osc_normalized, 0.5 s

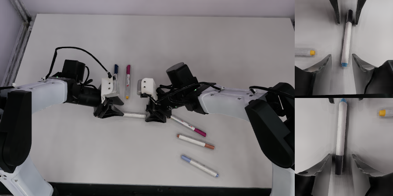R 313 47 20, -3 82 -57, 100 0 -5, 31. L 321 139 46, 5 -90 -44, -100 -6 2, 30. Camera -21 40 780, 46 1 -89, 3 -100 0

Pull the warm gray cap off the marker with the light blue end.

[0.001, -0.016, 0.001, 0.048, 0.003, -0.001, 0.32, 0.018, -0.035, -0.004, -0.009, -0.009, -0.033, 0.37]
